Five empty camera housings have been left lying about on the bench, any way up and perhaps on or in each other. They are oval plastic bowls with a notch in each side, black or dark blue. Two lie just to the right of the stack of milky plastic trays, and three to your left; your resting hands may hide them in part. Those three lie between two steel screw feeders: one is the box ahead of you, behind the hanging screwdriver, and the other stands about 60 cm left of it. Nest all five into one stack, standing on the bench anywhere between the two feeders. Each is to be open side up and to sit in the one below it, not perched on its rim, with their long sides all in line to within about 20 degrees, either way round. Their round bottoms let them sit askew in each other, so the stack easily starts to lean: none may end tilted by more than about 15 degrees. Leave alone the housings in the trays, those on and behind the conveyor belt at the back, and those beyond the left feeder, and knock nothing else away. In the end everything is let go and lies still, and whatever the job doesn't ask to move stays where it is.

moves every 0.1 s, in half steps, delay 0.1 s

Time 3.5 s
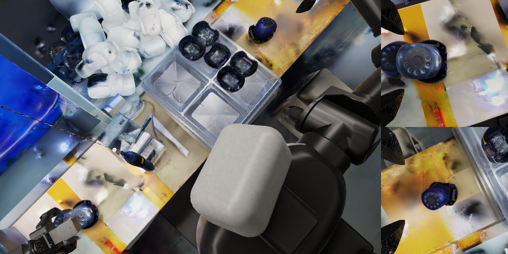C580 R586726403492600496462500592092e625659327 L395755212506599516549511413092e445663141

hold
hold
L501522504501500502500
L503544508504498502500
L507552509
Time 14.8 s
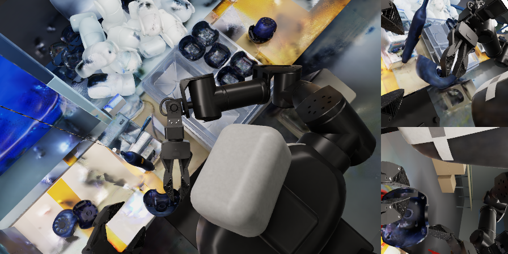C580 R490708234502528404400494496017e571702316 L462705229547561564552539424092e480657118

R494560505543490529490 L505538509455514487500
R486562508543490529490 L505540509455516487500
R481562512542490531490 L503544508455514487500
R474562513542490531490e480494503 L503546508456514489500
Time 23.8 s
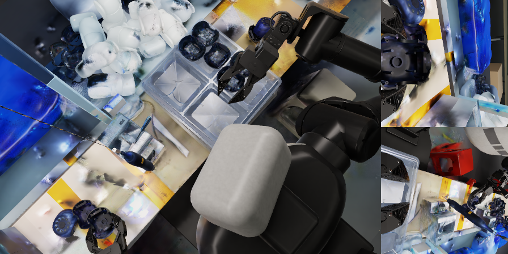C580 R524706309447565446419482556035e635671308 L416757218456549575586500551076e503679125

L406506520e444546529
L440520514e467540529
L463530508
L490538503
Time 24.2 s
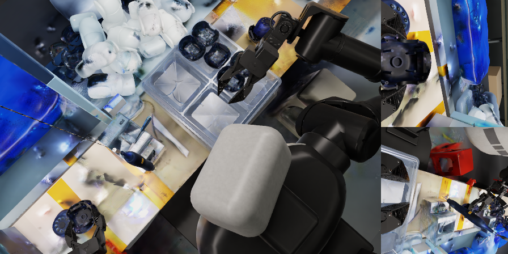C580 R524706309447565446419482556035e635671308 L402759221455548575586501551076e494686129

L498536501
L504530502
L506526501
L503516500
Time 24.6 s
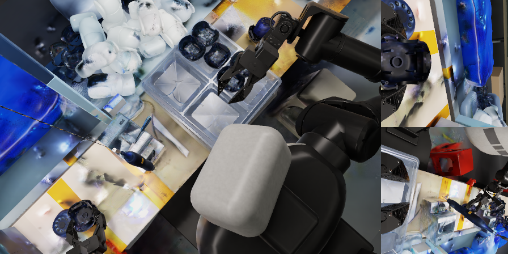C580 R524706309447565446419482556035e635671308 L401765221455549575586501551076e493689132

L503508500
hold
L503502500
L503502500
L503502500
L503502500
L503502500
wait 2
L502502499501500502517
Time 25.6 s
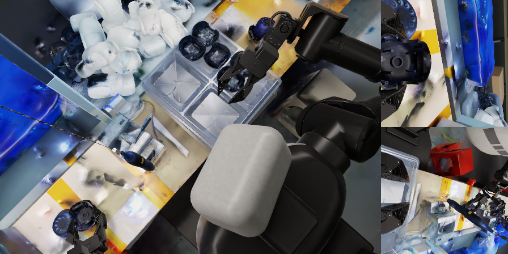C580 R524706309447565446419482556035e635671308 L401766221455549575586500551076e493690132

L502502499501500502517
L502502499500500500514
L498498501500500500507
hold
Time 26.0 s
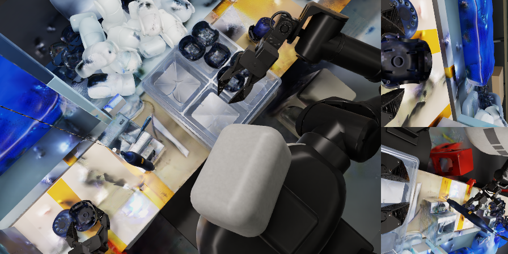C580 R524706309447565446419482556035e635671308 L402767221455548575586501551091e493690132

hold
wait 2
L509490483
L518478465
L528476455
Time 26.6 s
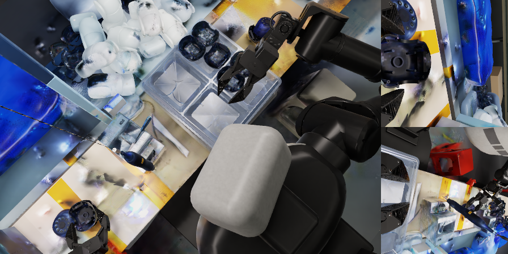C580 R524706309447565446419482556035e635671308 L403765220455548576586501551092e494689131

L528476455
L519486472
L507496489
hold
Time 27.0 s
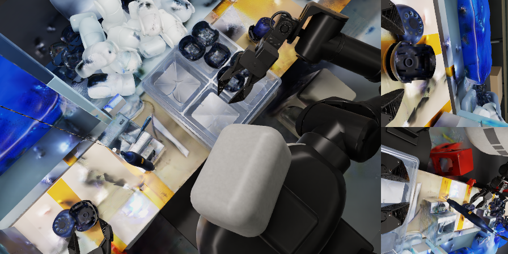C580 R524706309447565446419482556035e635671308 L406761213455548575586501551092e498683127

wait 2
L501484492494506499500
L500466484489512499500
L492458458476524499500
L491464436465534497500
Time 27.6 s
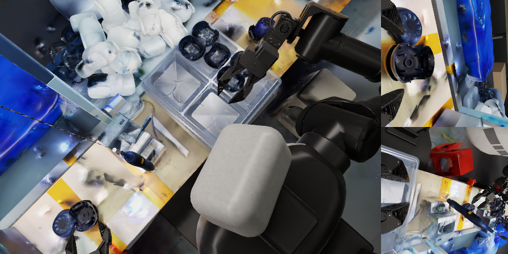C580 R524706309447565446419482556035e635671308 L407757209463555575591503542092e493676123

L470472432459540497500
L457480442459540497500
L440496469459540499500e387456515
L433508492460540498500
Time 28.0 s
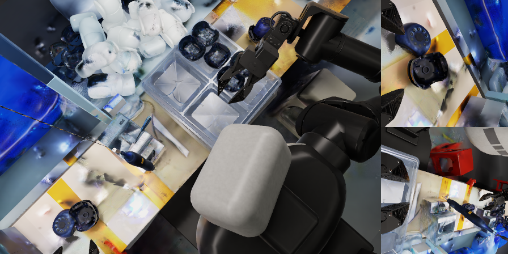C580 R524706309447565446419482556035e635671308 L402753199483574565598507517092e478663121

L430512517460540498500
L433520525459540497500
L438528534459542497500
L436536532459542497500
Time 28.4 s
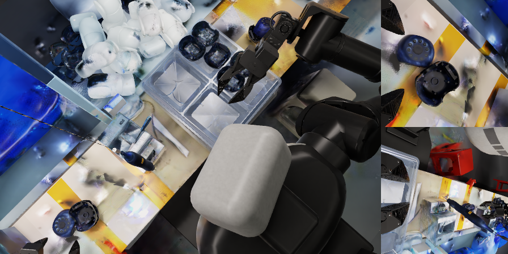C580 R524706309447565446419482556035e635671308 L389756202502589545599505487092e451653133

L461546518468530498500
L486558501474518500500
L506546488486508498500
L502518493494504499500
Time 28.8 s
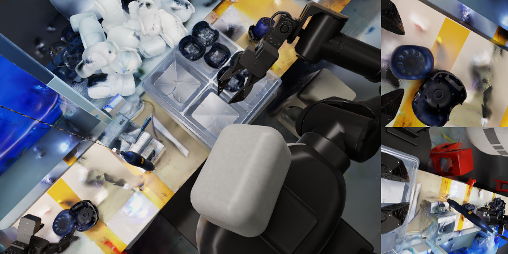C580 R524706309447565446419482556035e635671308 L383765207510596526595499468092e430641157

L498502497
hold
hold
L501522507
L501544512
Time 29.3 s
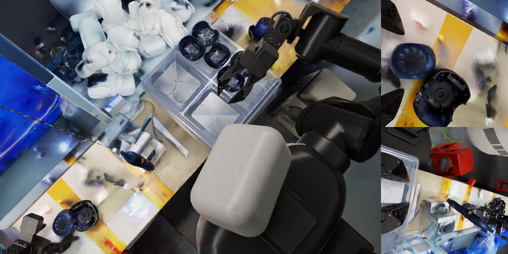C580 R524706309447565446419482556035e635671308 L383766207510596526595499468092e429642160

L507552509
L507548505
L505538506
L502530503
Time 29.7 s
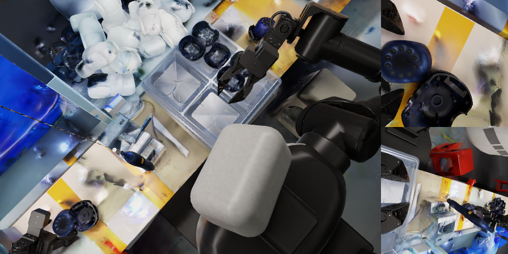C580 R524706309447565446419482556035e635671308 L384776210510596526595499468092e426647166

L501516502
L500506500
hold
hold
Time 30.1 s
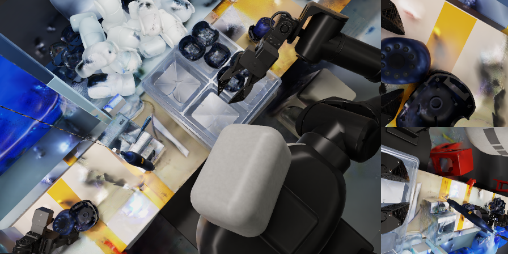C580 R524706309447565446419482556035e635671308 L384778210510596526595498468092e426648168

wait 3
L499496498498500501472
L499492498498500501472
L500494500500500500476
L500498497500500500489
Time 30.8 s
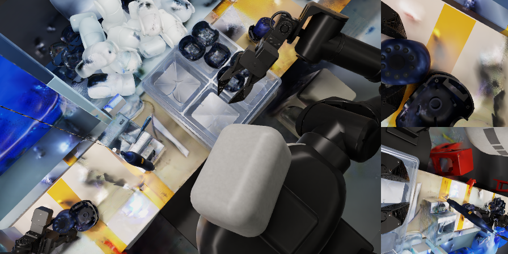C580 R524706309447565446419482556035e635671308 L383777210509596525595499468076e426648168

L502500496500500500489
L502500496500500500489
hold
hold
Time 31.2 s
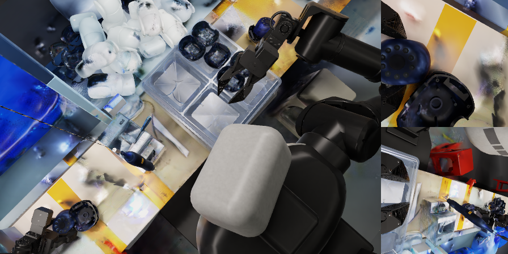C580 R524706309447565446419482556035e635671309 L384777210509596525595499468076e426647167

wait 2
R488494484490502497500 L491474495
R475490469481504495500 L481446492
R457490442467504490500 L467406490510500500490
R445494426456506486500 L463380491522502498490
R445498424451506483500 L511384507536502500490
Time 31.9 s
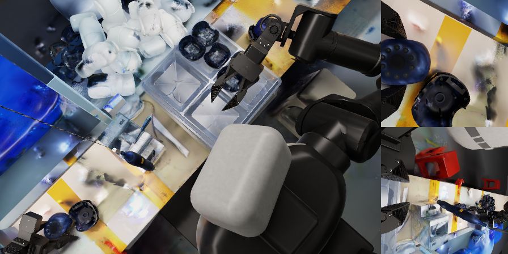C580 R516704299448554434422501562035e631669316 L379760207512594531594499466076e432645155

R446500428450508481500 L564398526546504500490
R448500434450508481500e449530535 L610416549555506495490
R451500434451508483500e449564510 L610420559560504499490
R447494435448510485500 L609422554562504497490
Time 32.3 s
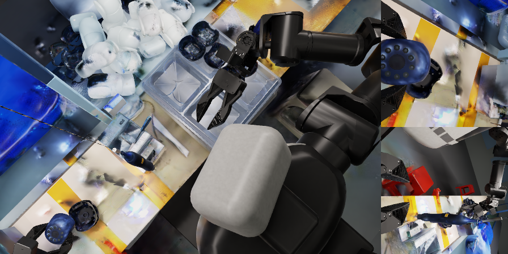C580 R507704286449537422428532562035e623671323 L394745212515582556593508463076e449654134

R448492437448510485500 L609426542559506497490
R446494438449510484500 L610434536556506497490
R448494437449510484500 L611436535555506495490
R448496437446510484500 L615438537556508494490
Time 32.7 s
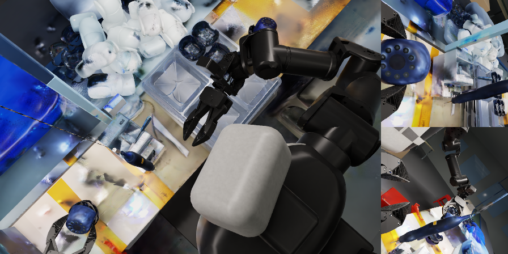C580 R496703274446512417438561549035e613687319 L417730222519552583591523465076e472669125

R448498437446510484500e457578432 L617440535555508495490e590564508
R445498434446510484500e458574421 L616438538555506495490e589566516
R446496431446510484500 L615432542555506495490
R443498425448508482500 L616436541549508494490
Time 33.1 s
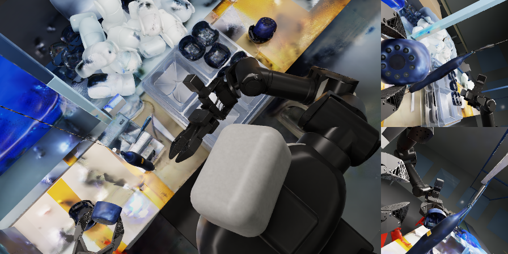C580 R483702259438485423451584522035e604703303 L443715230526510596590535472076e491681126

R441498422448508482500 L616438541545506495490
R449494436462506487500 L585460543530504497490
R459492448474504490500 L556482545518502496490
R477494475488502497500e485514461 L524492527507502499490e522524521
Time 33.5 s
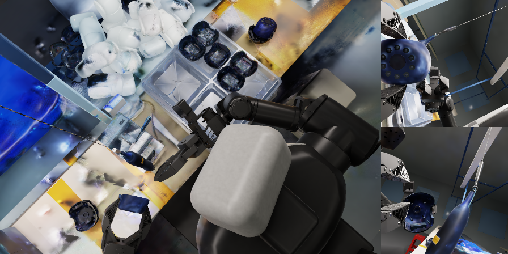C580 R473701246433471432460592500035e598711290 L461707239529489595589538477076e501688130

R494498489e494506479 L509496508e514514512
hold
hold
hold
